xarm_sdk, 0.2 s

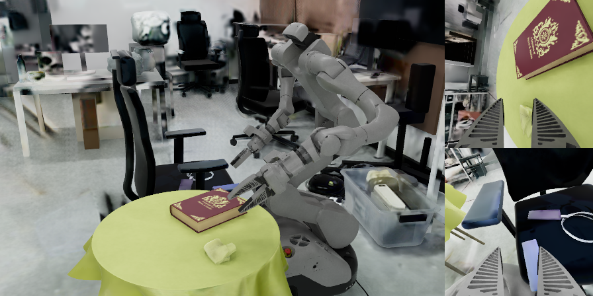R 214 -227 -94, 76 2 -65, -17 -96 -22, 73. L 510 552 116, 82 -12 -56, -57 -8 -82, 58. Camera 970 1691 748, -32 -88 -34, -94 34 0
right.set_servo_cartesian([214.4, -227.2, -93.6, -161.1, -46.7, -23.9])
right.set_gripper_position(517)
left.set_servo_cartesian([510.2, 551.7, 115.9, -124.5, -8.0, -93.1])
left.set_gripper_position(412)

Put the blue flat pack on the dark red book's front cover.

right.set_servo_cartesian([224.2, -251.3, -141.9, -174.5, -43.6, -8.8])
right.set_gripper_position(528)
left.set_servo_cartesian([510.2, 551.7, 115.9, -124.6, -8.0, -93.1])
left.set_gripper_position(423)
